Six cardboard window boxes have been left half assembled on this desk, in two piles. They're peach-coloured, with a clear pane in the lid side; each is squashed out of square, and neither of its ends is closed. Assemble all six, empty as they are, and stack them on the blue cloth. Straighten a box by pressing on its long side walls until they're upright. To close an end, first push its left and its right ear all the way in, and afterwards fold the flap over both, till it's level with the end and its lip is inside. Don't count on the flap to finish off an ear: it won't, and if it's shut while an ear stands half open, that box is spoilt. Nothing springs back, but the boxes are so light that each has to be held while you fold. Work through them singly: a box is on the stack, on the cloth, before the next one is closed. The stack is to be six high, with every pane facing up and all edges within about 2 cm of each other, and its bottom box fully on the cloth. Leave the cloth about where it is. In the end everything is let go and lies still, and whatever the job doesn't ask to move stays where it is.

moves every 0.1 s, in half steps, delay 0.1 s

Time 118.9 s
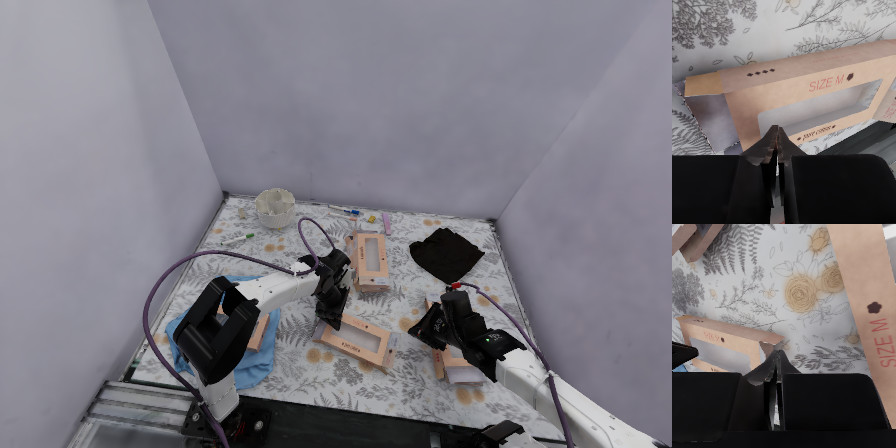C549 R560686312477580555581547465000 L509693322537593496586464465000

R467530403490492496500 L482520498500500510500
R495530448490502494500 L482520498500500510500
R525540479488514490500 L482520498500500510500
R532544483486514486500 L482520498500500510500
R528542483488512488500 L482520498500500510500
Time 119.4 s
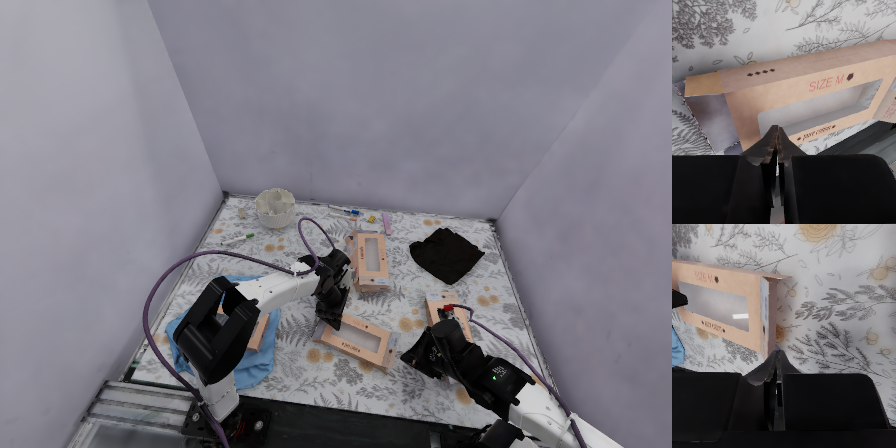C549 R553685301470579553582550472000 L509693322537593496586464465000

R528540483488510488500 L482520498500500510500
R524534485488508488500 L482520498500500510500
R516522490492504492500 L482520498500500510500
R508510496 L482520498500500510500
L482520498500500510500
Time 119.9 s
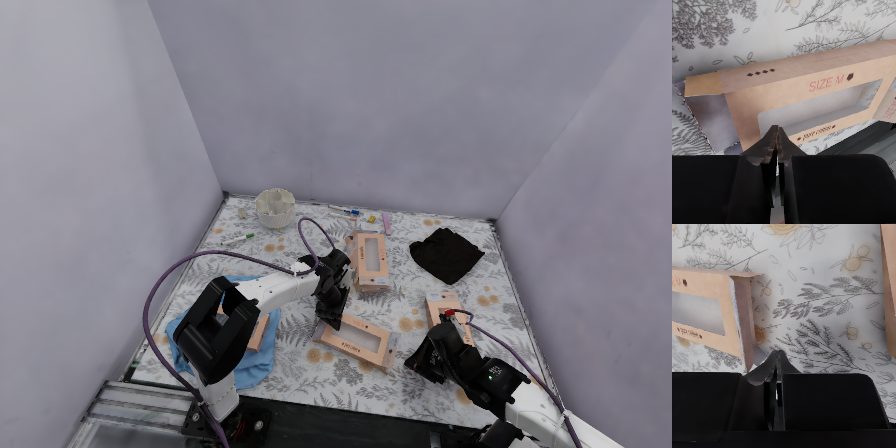C549 R556690299476583550583544466000 L509693322537593496586464465000

L482520498500500510500
L482520498500500510500
L482520498500500510500
L482520498500500510500
L482520498500500510500
L482520498500500510500
L482520498500500510500
L482520498500500510500
L482520498500500510500
R486516518502496508500 L482520498500500510500
R475532537504494514500 L482520498500500510500
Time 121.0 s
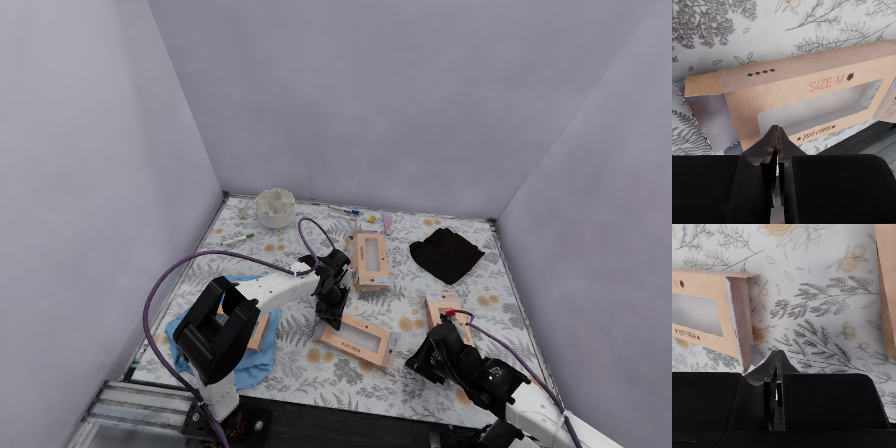C549 R556690299476583550583544466000 L509693322537593496586464465000

R465538543506494518500 L482520498500500510500
R453528543509494524500 L482520498500500510500
R449508531513492526500 L482520498500500510500
R449496525513494526500 L482520498500500510500
R459478525510498514500 L482520498500500510500
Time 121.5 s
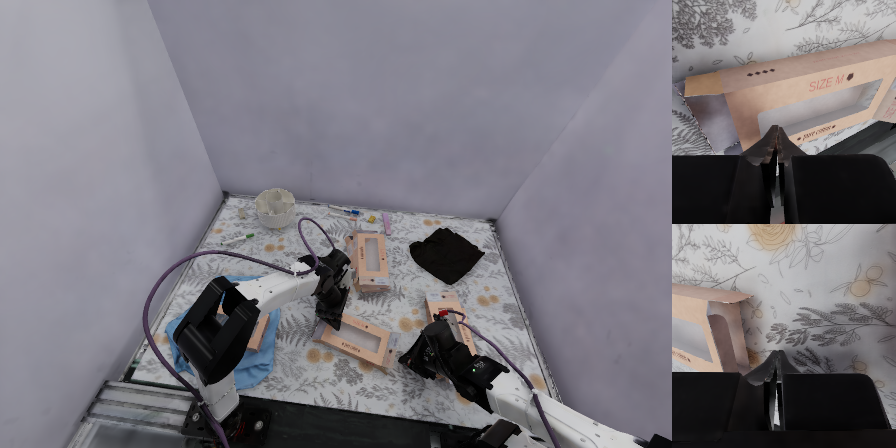C549 R553699304471581551580550466000 L509693322537593496586464465000

R469462527508502502500 L482520498500500510500
R469448527504502494500 L482520498500500510500
R467440529502502488500 L482520498500500510500
R469450523498502484500 L482520498500500510500
R470462517496502484500 L482520498500500510500
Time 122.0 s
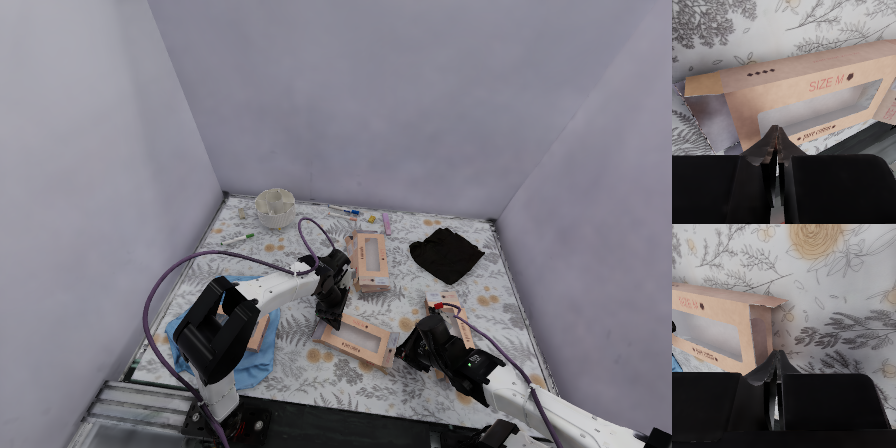C549 R549692307474582551581547466000 L509693322537593496586464465000

R462464519496502486500 L482520498500500510500
R462470517496500486500 L482520498500500510500
R458474509496490494500 L482520498500500510500
R452476499498480502500 L482520498500500510500
R487466522511480524500 L482520498500500510500
